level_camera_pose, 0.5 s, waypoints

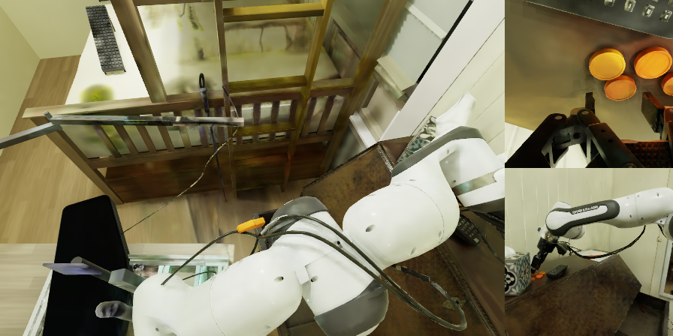R 624 668 372, 28 91 32, -75 -1 67, 50. Camera 950, 0 83 56, 100 0 0
R656667343528591532425499567050

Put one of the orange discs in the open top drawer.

R656670343529590533425500567051
